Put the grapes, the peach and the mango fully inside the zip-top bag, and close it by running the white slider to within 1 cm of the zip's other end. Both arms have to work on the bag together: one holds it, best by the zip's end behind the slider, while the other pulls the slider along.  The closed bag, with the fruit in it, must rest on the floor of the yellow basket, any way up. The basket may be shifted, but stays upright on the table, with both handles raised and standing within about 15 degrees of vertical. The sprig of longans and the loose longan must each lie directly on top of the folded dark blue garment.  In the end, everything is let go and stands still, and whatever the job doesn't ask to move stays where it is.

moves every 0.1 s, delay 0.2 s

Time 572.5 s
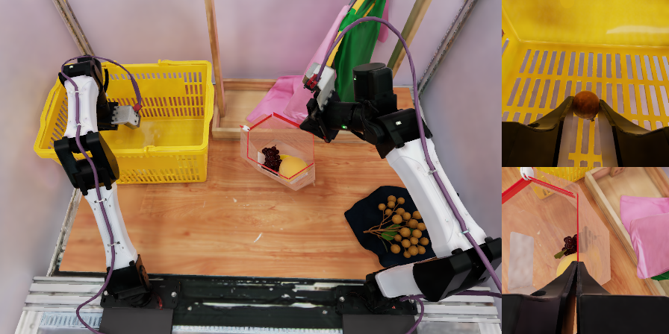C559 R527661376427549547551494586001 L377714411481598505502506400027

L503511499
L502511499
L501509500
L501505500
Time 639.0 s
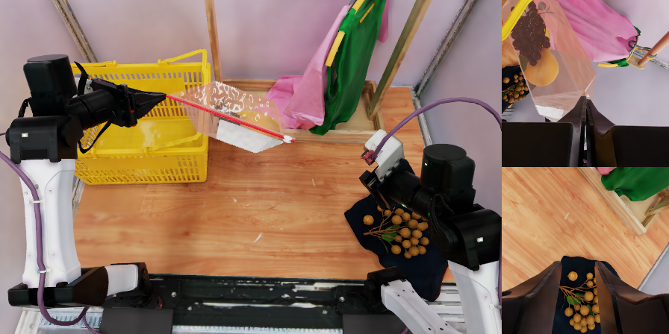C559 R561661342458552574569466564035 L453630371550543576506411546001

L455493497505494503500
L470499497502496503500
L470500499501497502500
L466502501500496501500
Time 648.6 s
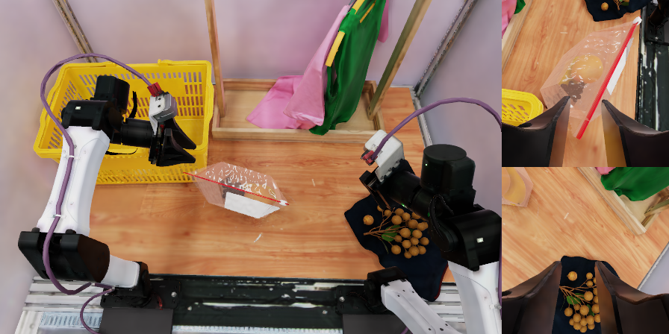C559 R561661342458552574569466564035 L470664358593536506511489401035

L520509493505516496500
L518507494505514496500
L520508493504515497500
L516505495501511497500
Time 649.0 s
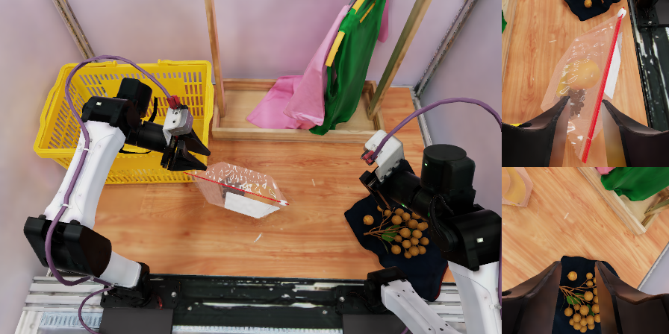C559 R561661342458552574569466564035 L476667355593537493492501400035

L513503496501509497500
L511502498501508497500
L512502497501508498500
L513502498500508498500
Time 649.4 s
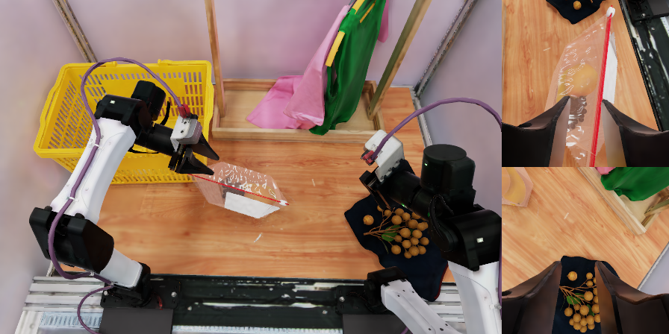C559 R561661342458552574569466564035 L480670352592537484479508403035

L512501498500507498500
L512501499501507499500
L510500500500506499500
L507499501499504499500
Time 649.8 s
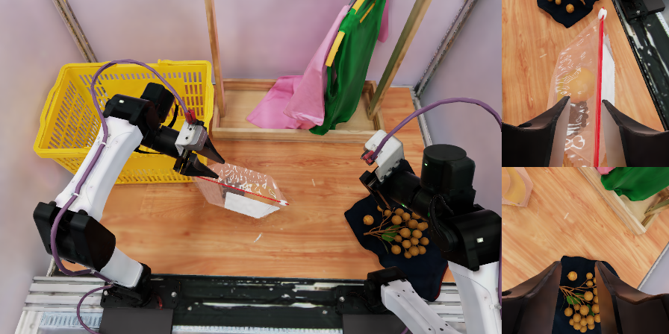C559 R561661342458552574569466564035 L483671351590537479473511404035

L504499503
L503498503
L503498503497501500500
L503498503497500500500
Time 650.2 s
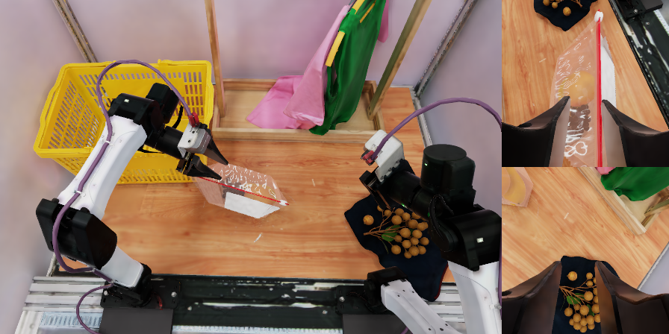C559 R561661342458552574569466564035 L485671350590537476469514406035

L502499502497500500500
hold
L501499499
L501498499
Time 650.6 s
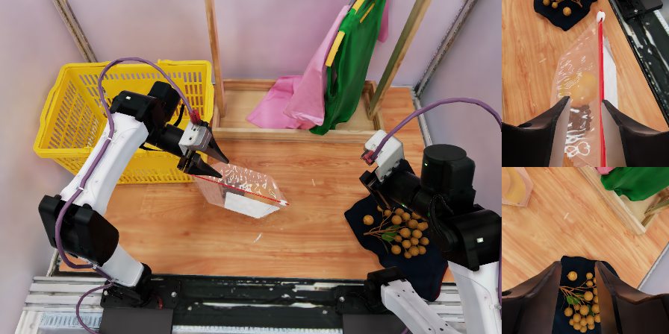C559 R561661342458552574569466564035 L485671351589537475469512406035

L501498500
hold
hold
hold
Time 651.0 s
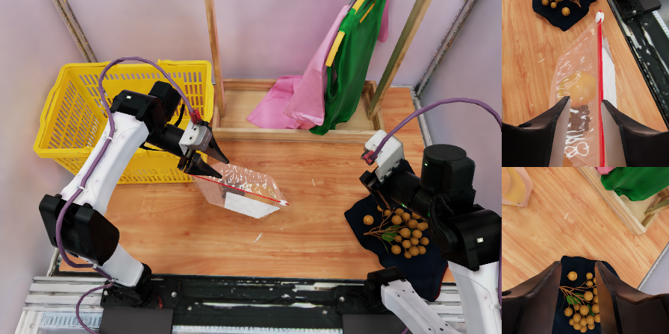C559 R561661342458552574569466564035 L485671351589537475469512406035

hold
L507506494500500501500
L513512488501500503500
L519518482502500505500
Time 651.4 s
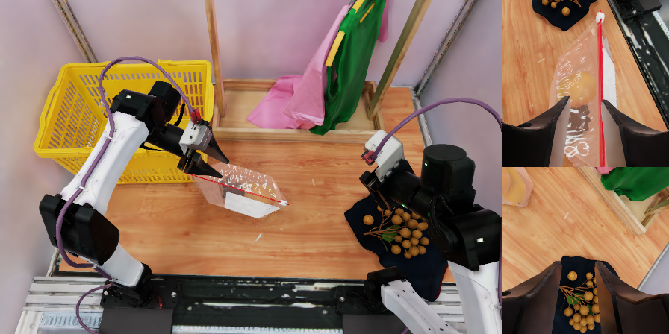C559 R561661342458552574569466564035 L485671351589537475469511406035

L518520481505499506500
L510514491506497505500
L508516499507495505500
L507519503506495506500
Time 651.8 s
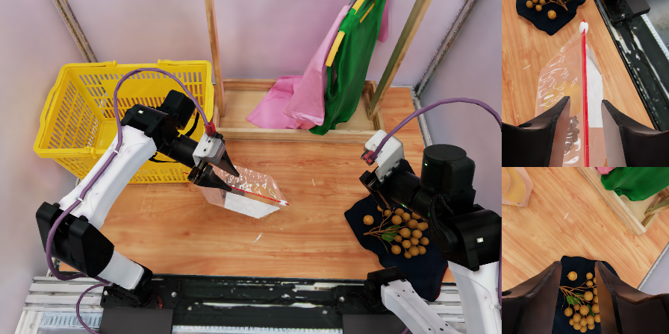C559 R561661342458552574569466564035 L491674344587539470465508407035

L506521501505496506500
L503519503505497504500
L499518507505496503500
L498518508505496502500
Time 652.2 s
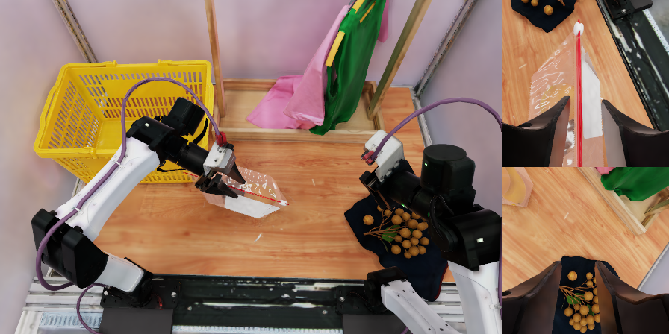C559 R561661342458552574569466564035 L495678342586543472465508407035

L497514506505497502500
L497513506505498501500
L497512505505498501500
L497515505505498501500
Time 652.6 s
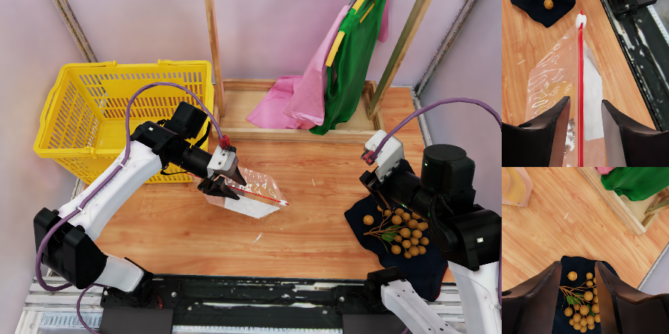C559 R561661342458552574569466564035 L495681342586544473466508406035

L497516505505498501500
L497513505505498501500
L496509505505498501500
L496507504505498501500
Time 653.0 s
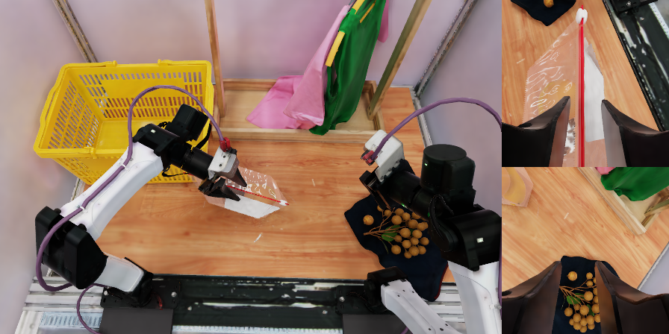C559 R561661342458552574569466564035 L495684343586544473466508406035

L496507504505498502500
L496507503504498502500
L496507503504498502500
L496506503504498501500
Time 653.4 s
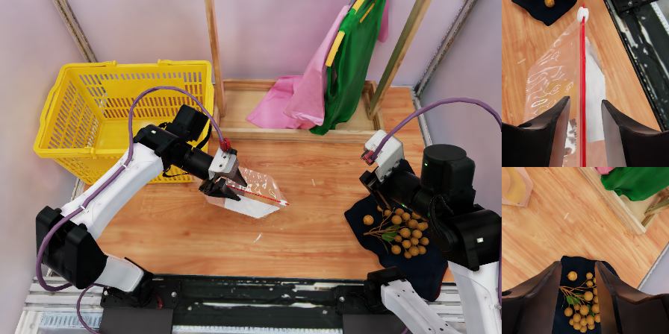C559 R561661342458552574569466564035 L495684343586544473467509406035

L497503503503499501500
L498501503
L499501502
hold
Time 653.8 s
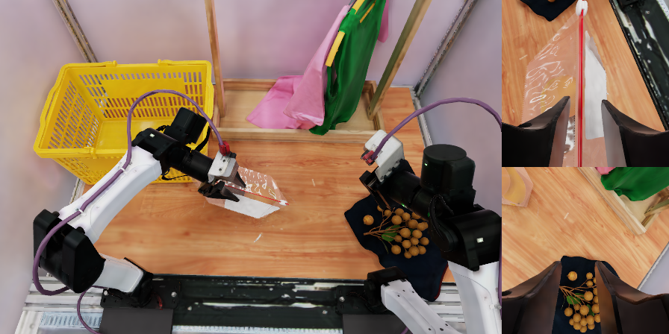C559 R561661342458552574569466564035 L494686343586545476467511406035

hold
hold
L500496502503500499500
L500491503506500498500
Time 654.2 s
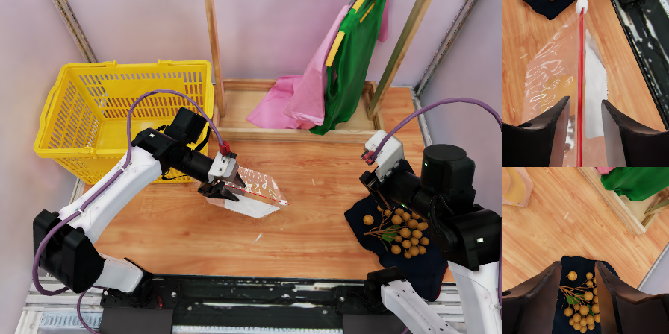C559 R561661342458552574569466564035 L494686343586546476468511406035

L500491503505500498466
L500491503505500498466
L500493502503500498478
L500493502503500498500
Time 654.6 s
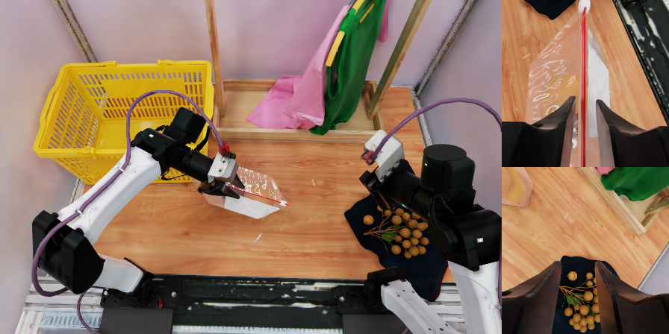C559 R561661342458552574569466564035 L494686344586546477467514406001

L500493502502500498500
L500493501
L500494501
L500494501
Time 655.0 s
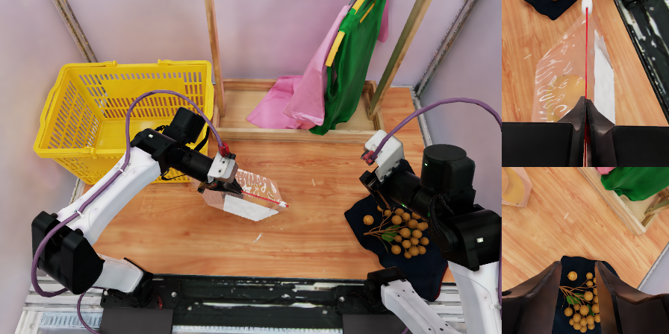C559 R561661342458552574569466564035 L494685344586546477467515407002

L500495501
L501496501
L501496501
L501496501
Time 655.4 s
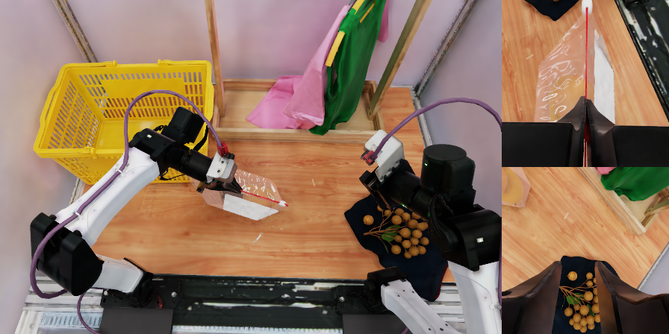C559 R561661342458552574569466564035 L494685344586546478468516407002

L501496501
L501497500
L501497500
L501498500
L501498500
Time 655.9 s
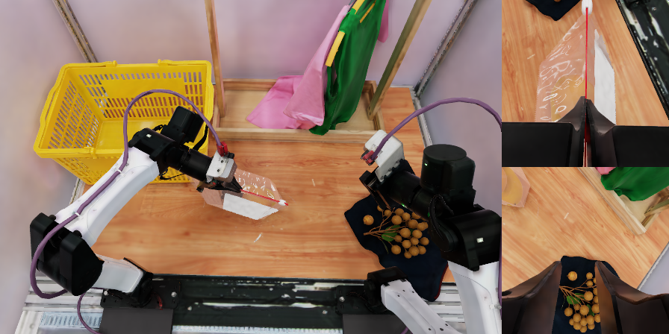C559 R561661342458552574569466564035 L494685344586546478468516407002

L501499499
hold
hold
hold
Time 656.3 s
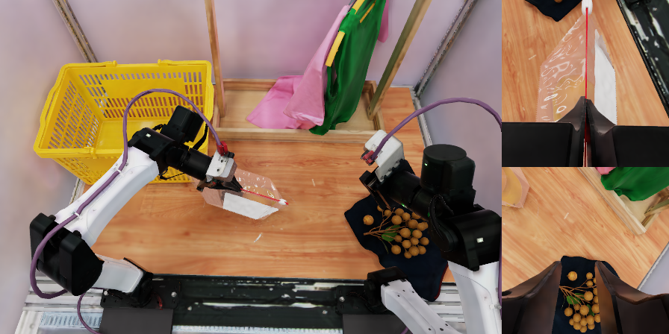C559 R561661342458552574569466564035 L494684345586546478468517407002

L501500499500500500515
L501500499500500500515
L501500499500500500513
hold
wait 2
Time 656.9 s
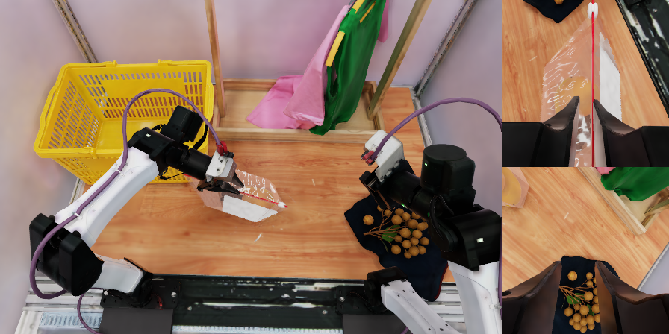C559 R561661342458552574569466564035 L494684344587545478468517407015

L499502500
L499505501
L498507501
L498510501
L497513501
L497513501
L497513500
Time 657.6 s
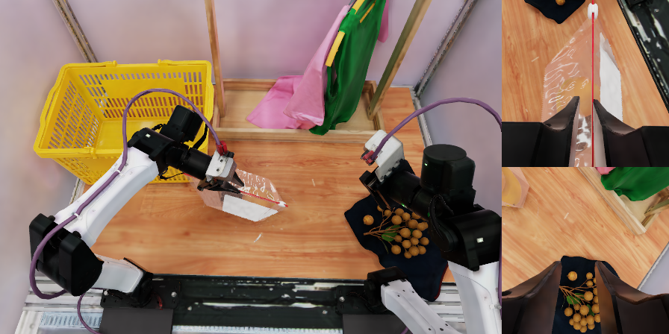C559 R561661342458552574569466564035 L494683345587545479468519407015

L497512499
L497512499
L497512499
L497512499
L497510499
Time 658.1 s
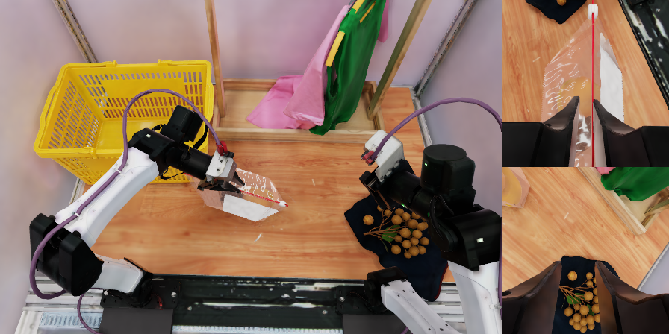C559 R561661342458552574569466564035 L494684345587545479468519407015

L498507500
L499504501
L499503500
hold
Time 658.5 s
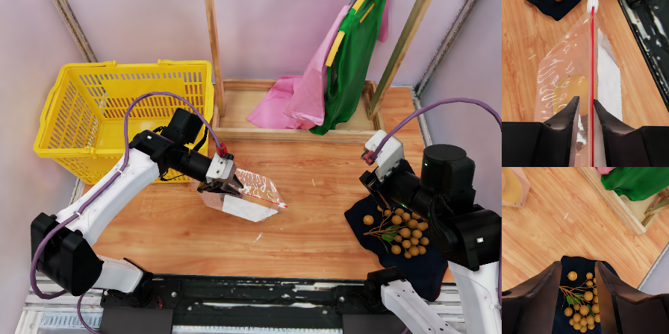C559 R561661342458552574569466564035 L494686345587545479468517407015

hold
hold
L500501500499500500485
L500501500499500500485
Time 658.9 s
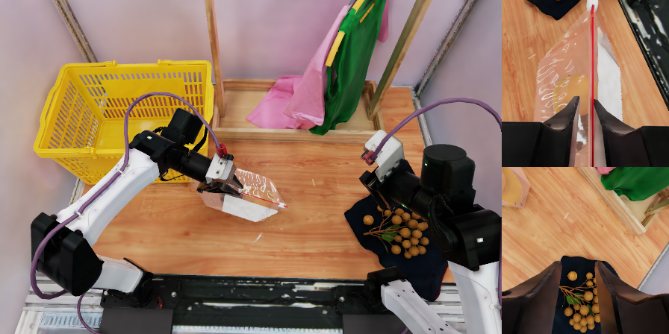C559 R561661342458552574569466564035 L494686345587545479468518407015

L500501500499500500491
hold
hold
hold
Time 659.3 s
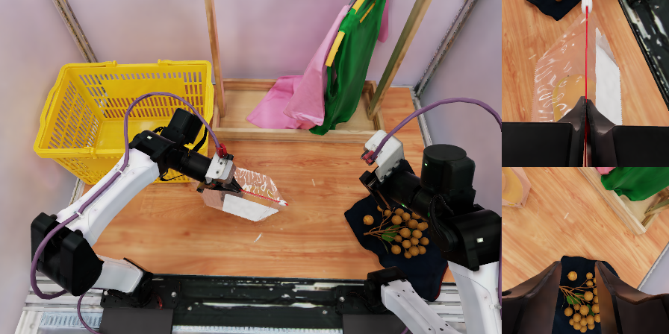C559 R561661342458552574569466564035 L494686345587545479468518407002

L499491500497498500499
L498480500495495500500
L497468501493492500500
L497456501491489499500
L496442502492486496500
L494436500492483494500
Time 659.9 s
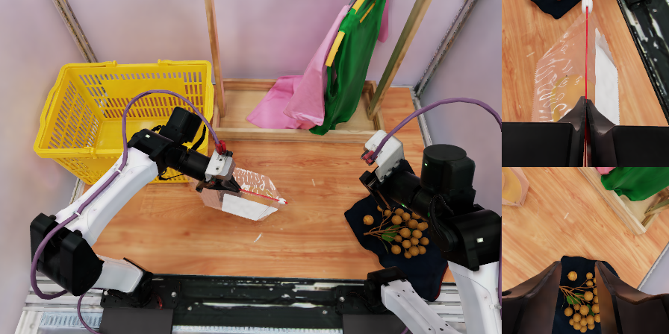C559 R561661342458552574569466564035 L493684345587545480471513405002

L492428498493481492500
L491421498495479491500
L491417500496478490500
L492419503496477490500
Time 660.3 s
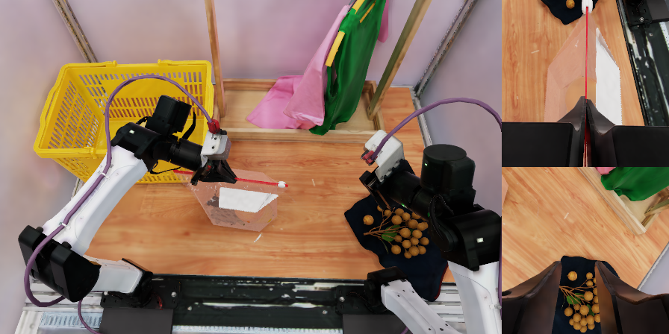C559 R561661342458552574569466564035 L491669345591540490488501401002

L494439504498483492500
L497457504500488494500
L498473503502493496500
L499478503504495497500
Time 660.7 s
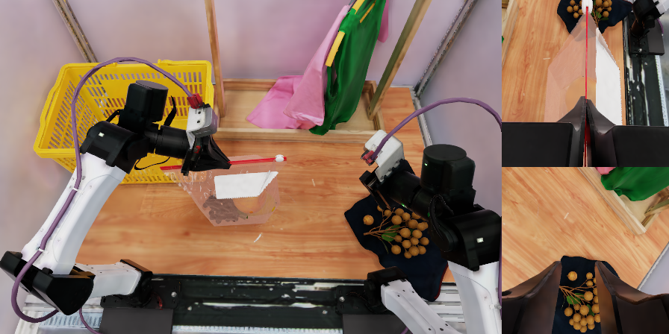C559 R561661342458552574569466564035 L489654346594535502504494400002

L499477503507496497500
L500477503508497497500
L500479503508498497500
L500483501507499497500
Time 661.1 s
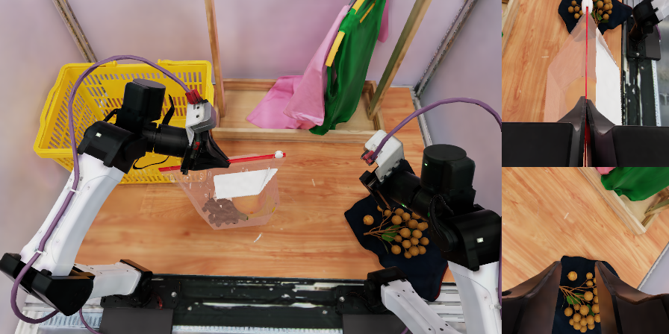C559 R561661342458552574569466564035 L489654346594535504507492401002

L500490500505500498500
L500496499
hold
hold
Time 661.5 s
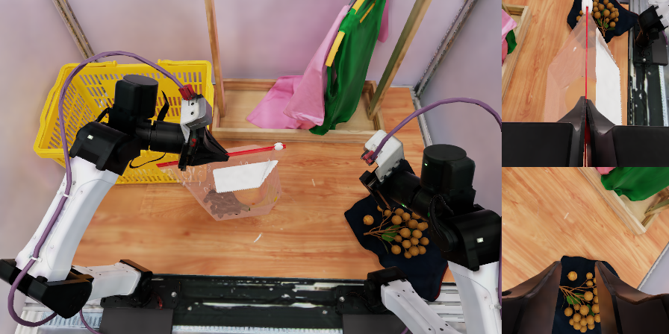C559 R561661342458552574569466564035 L489649346594532507509498400002

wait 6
L490484502500494498500
L479468503501487496500
L469452504501481494500
L463446502501478493500
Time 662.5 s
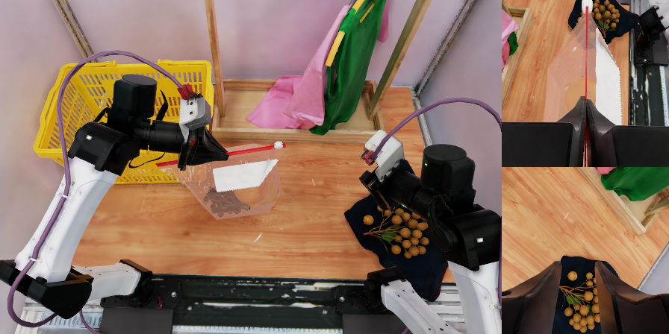C559 R561661342458552574569466564035 L487646348595531511512499401002

L462447499499478493500
L462452499496478493500
L460460504495479493500
L457465508494479493500
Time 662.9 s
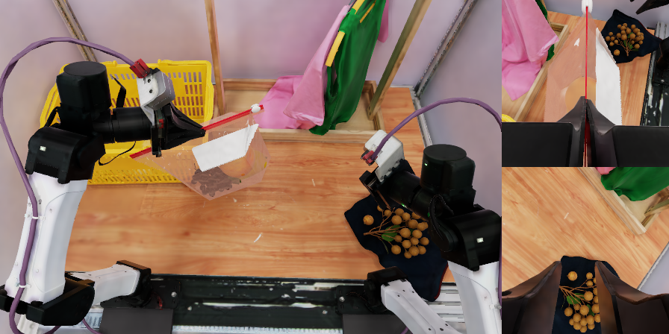C559 R561661342458552574569466564035 L477628349592522531531506405002

L458476513493481493500
L462484515493485493500
L467490514493489493500
L467489513494491493500
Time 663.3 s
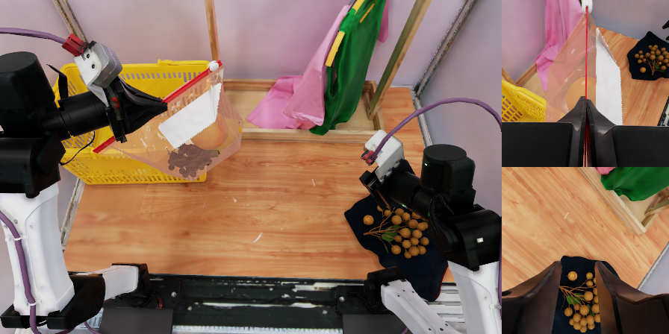C559 R561661342458552574569466564035 L462613352583514554554507416002

L467486512496491493500
L466486512497491493500
L466489514497492493500
L466490516497493493500
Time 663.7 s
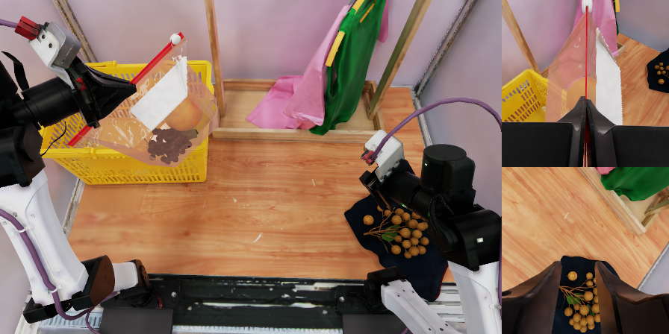C559 R561661342458552574569466564035 L449607357574510567567505426002

L466491518497494493500
L465493522498495494500
L465496526499496495500
L467498527499496495500
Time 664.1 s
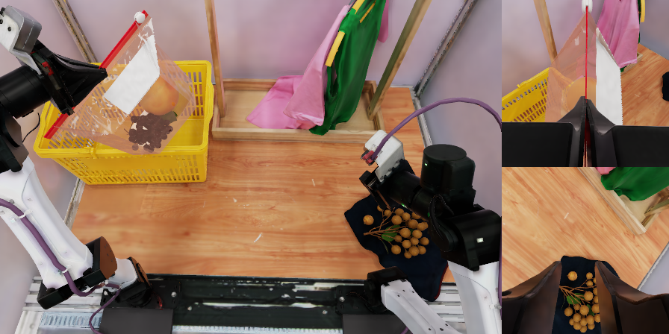C559 R561661342458552574569466564035 L438603362566506575575502434002

L466501530499497496500
L465503532499498497500
L463505534498498498500
L462508536498498498500
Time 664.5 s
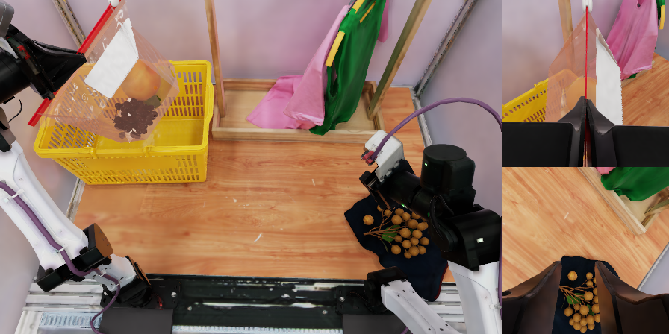C559 R561661342458552574569466564035 L427601369562504578578501438002

L463510535498498498500
L467512531497498498500
L472517530497499499500
L475524530496500501500
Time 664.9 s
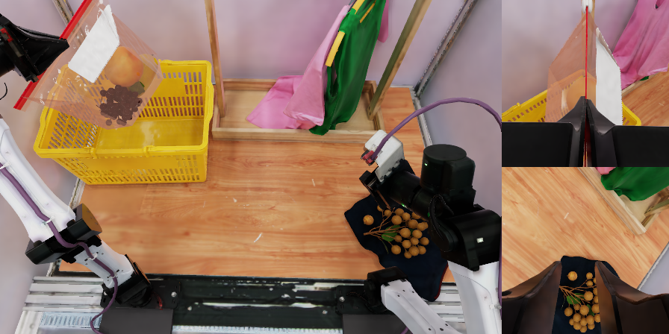C559 R561661342458552574569466564035 L415603381560503580580500440002

L480528525495501500500
L486536524493502501500
L492544523491503501500
L497547521491503502500
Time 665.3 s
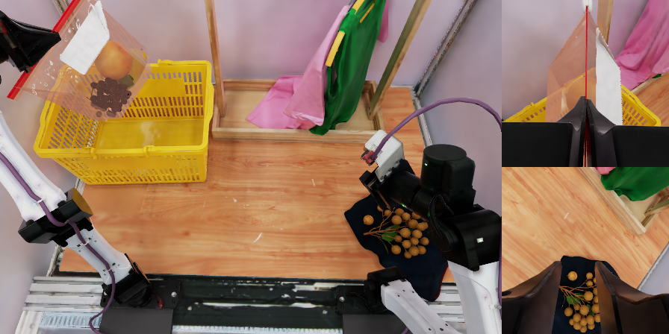C559 R561661342458552574569466564035 L408608389560505579580503439002

L500550521490504503500
L501554522490504503500
L500557523489504502500
L500560523488504503500
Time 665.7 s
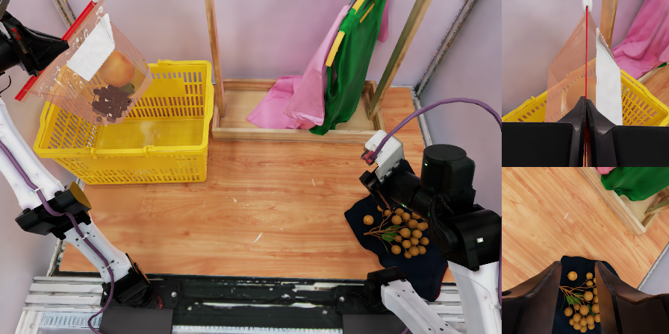C559 R561661342458552574569466564035 L408617394563511577577503437002

L502559521488505503500
L504556519490505504500
L506559517489505503500
L508561515489506503500
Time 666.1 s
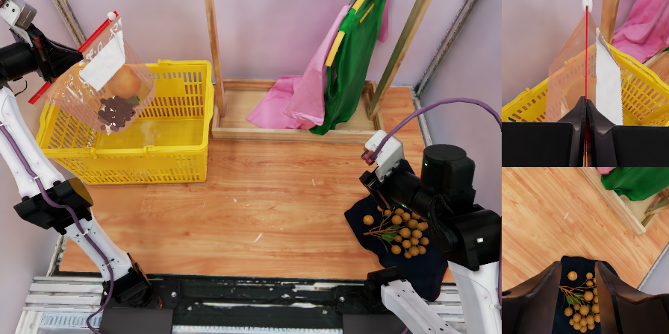C559 R561661342458552574569466564035 L408630400565519574575503433002

L510553512491506504500
L512549510493506505500
L513553511491506504500
L512554510491506504500
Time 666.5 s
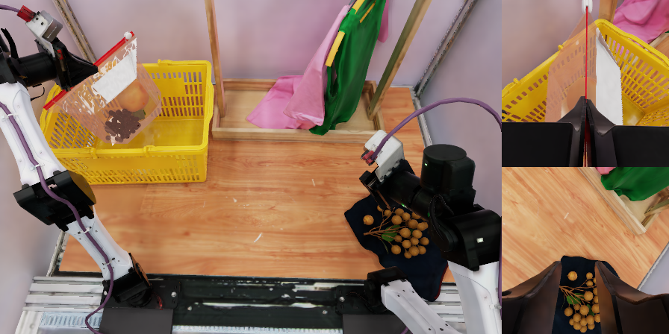C559 R561661342458552574569466564035 L410645405567527569571501430002

L512552510492506505500
L511554511493506505500
L509552510492505503500
L508553509492505503500
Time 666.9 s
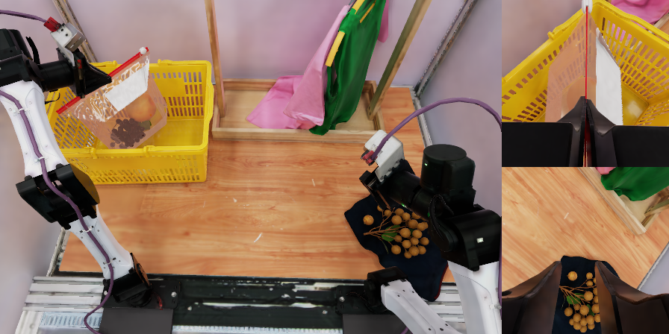C559 R561661342458552574569466564035 L413656408569534564567502426002

L507549507492504502500
L506542504493504502500
L506539501493503501500
L505536499494503500500
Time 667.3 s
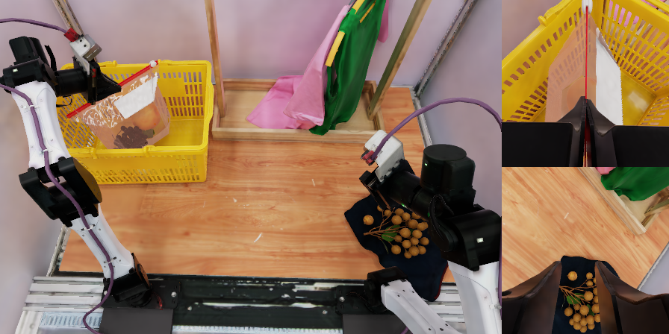C559 R561661342458552574569466564035 L415667411569540560565502424002

L506536497494502500500
L506528496494502499500
L507523496495502499500
L507517496496502499500
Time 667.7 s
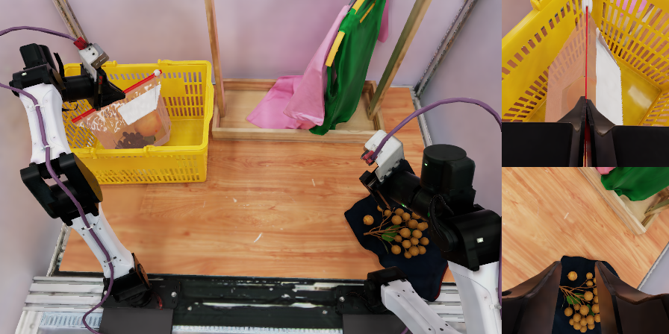C559 R561661342458552574569466564035 L414676412569544557564501423002

L507520495496502499500
L508522494495502499500
L508523493494502499500
L508523491494502499500
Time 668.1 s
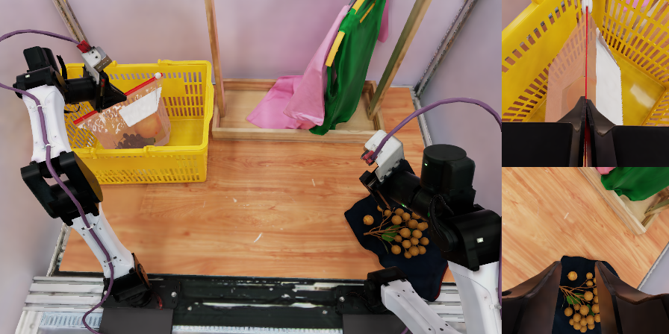C559 R561661342458552574569466564035 L414678413569544558563503423002

L507522490493502498500
L508522489492502498500
L508522488491501497500
L508522488490501497500
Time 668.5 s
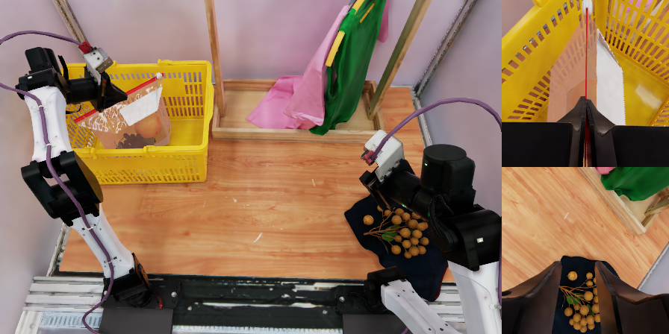C559 R561661342458552574569466564035 L414678414569543558563506422002

L508522488490501497500
L508522488490501497500
L507521488490501497500
L506520490491500498500
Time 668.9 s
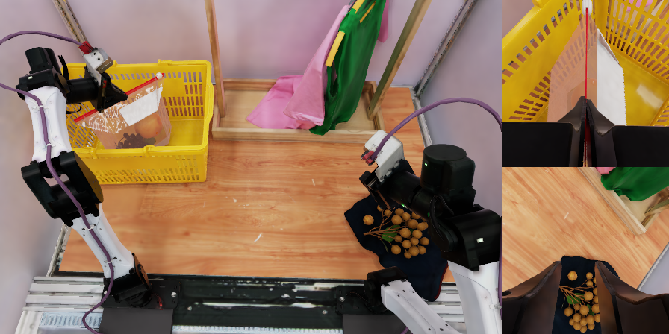C559 R561661342458552574569466564035 L415678413569543558562506422002

L502511494494500500500
L498506498497499500500
L497502500
L496501502
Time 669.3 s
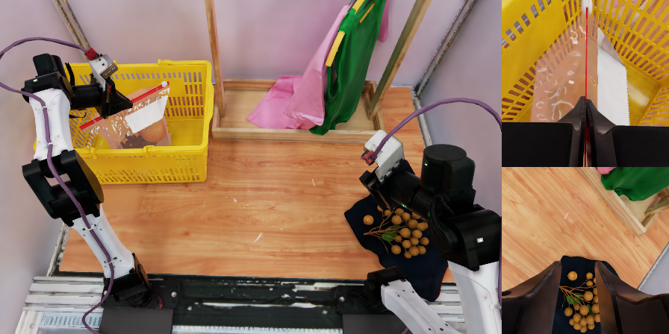C559 R561661342458552574569466564035 L417683411571545554561498421002

L496501502
L496501503
L497501503
L497500502
L497500502
L497500502
L499500502
L499500502
L499500502
L499500502
